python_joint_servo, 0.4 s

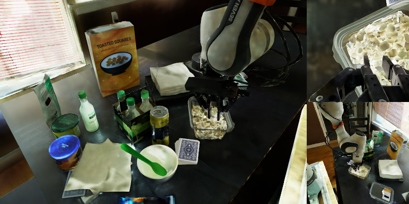R joints 11 13 -15 -156 9 162 72, 359 -36 68, -12 1 -99, 99 11 -11, 27. Camera 206 496 533, 49 -63 -60, -81 -58 -5
arm.servo_j([0.195, 0.231, -0.256, -2.728, 0.166, 2.822, 1.264])
arm.gripper.move(0.027)

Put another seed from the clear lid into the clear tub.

arm.servo_j([0.202, -0.024, -0.378, -2.727, -0.063, 2.585, 1.400])
arm.gripper.move(0.026)
